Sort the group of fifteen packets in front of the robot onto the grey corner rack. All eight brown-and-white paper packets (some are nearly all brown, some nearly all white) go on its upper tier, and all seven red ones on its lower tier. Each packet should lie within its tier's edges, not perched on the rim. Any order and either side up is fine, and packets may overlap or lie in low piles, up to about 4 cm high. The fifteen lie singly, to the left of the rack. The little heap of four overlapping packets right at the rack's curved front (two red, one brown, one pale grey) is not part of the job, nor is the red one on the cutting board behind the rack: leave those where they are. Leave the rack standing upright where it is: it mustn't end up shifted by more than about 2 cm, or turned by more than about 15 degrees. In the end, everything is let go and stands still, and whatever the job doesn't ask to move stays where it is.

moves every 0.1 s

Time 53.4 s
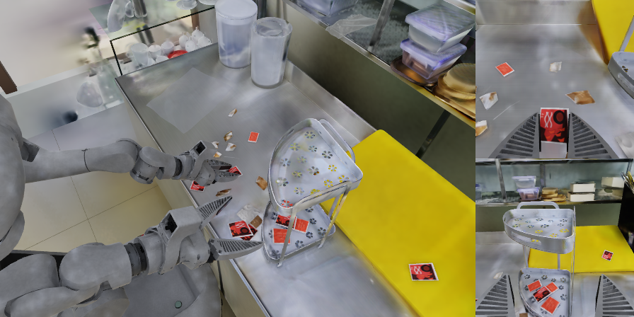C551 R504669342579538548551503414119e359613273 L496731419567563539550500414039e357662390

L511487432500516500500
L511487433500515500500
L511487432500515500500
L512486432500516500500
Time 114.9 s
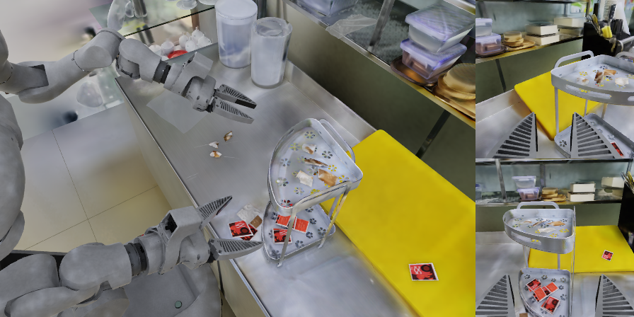C551 R504669342579538548551503414119e359613273 L510661421590540486483502401050e355642447

L467571517498473508500
L468569515497474507500
L470566517497474506500
L469567520497473507500
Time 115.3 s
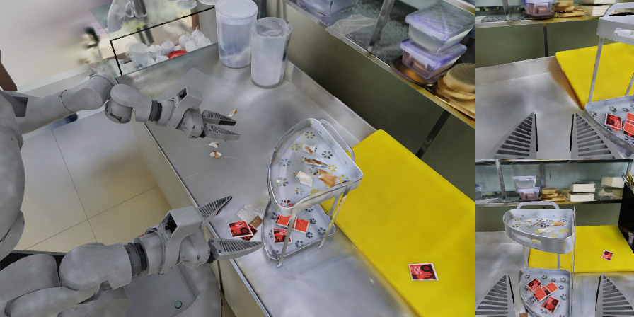C551 R504669342579538548551503414119e359613273 L496691432584549524527502404050e345654424

L470566520496472506500
L471566520495472505500e503516442
L471566520495473505500
L471566519494473505500
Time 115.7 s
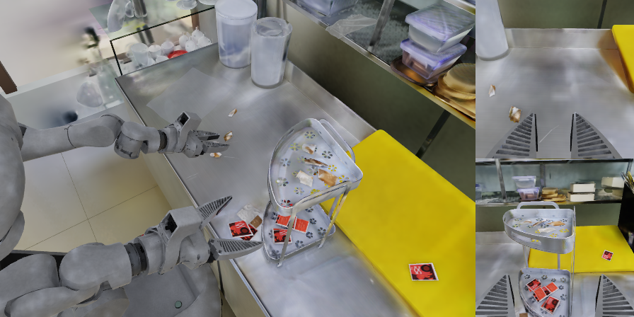C551 R504669342579538548551503414119e359613273 L484717442565556552562501421050e347660404

L474561518494475504500
L476555517495476504500
L483538514497482503500e524503469
L491524508498489501500e518501476
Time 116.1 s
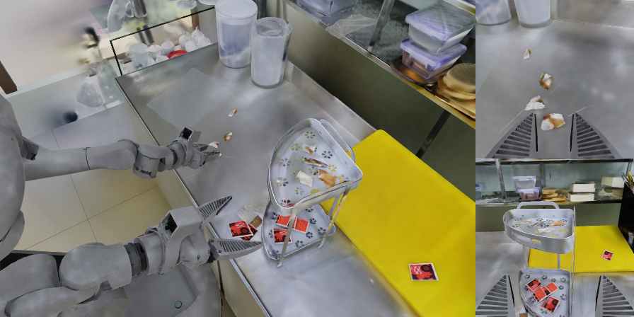C551 R504669342579538548551503414119e359613273 L476736449545562565582502442050e356662392

L497513500498495500500
L500504498
hold
hold
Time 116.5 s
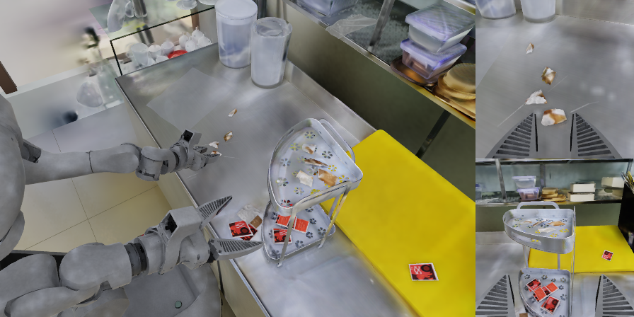C551 R504669342579538548551503414119e359613273 L475738449543563565583501444050e357662389

hold
L506506510
L512513520
L511512515
L508508507
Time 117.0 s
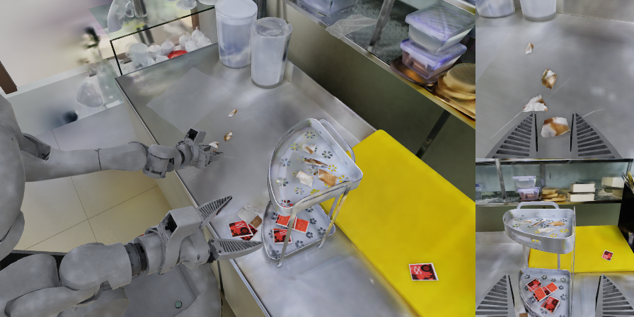C551 R504669342579538548551503414119e359613273 L478742454543562565583501445050e362663393

L503506502
L501504500
L500503499
L500503499
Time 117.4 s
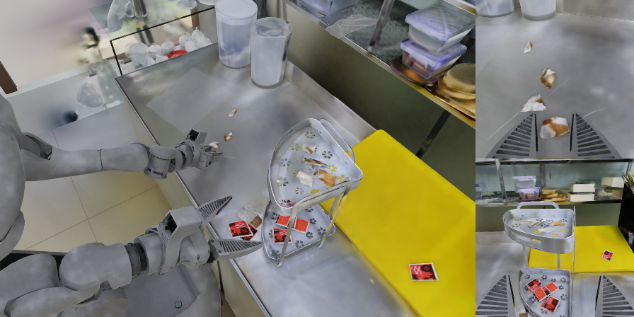C551 R504669342579538548551503414119e359613273 L479743455543562565583501445050e363663393

L500502499
L500502500
L501502500499500500496
hold
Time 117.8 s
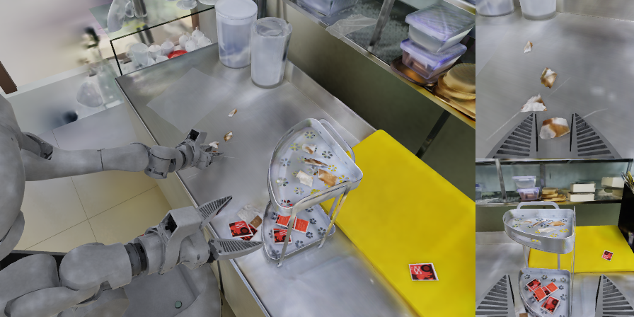C551 R504669342579538548551503414119e359613273 L479743455543562565583501445047e363663393

L500502499499500500492
L499503498499500500495
L499502498500500500479
L499502499500500500481
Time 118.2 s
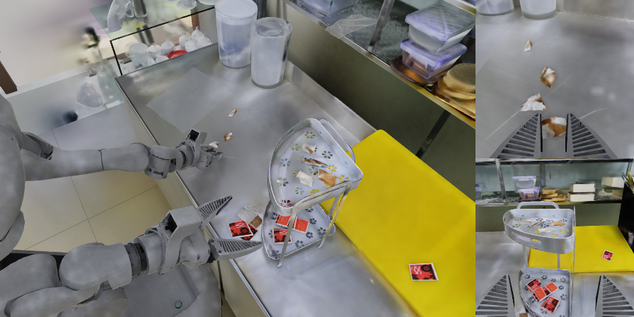C551 R504669342579538548551503414119e359613273 L479744455543563565583501445034e363663393

L500501499500500500488
L500500499500500500489
L500500499500500500490
L500500499500500500490
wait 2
L499492498
L498483497
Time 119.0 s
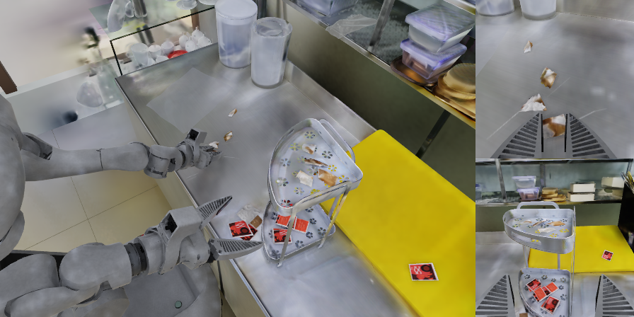C551 R504669342579538548551503414119e359613273 L479742455543563565583501445032e362663393

L497475496
L497472495
L498483496
L499495499
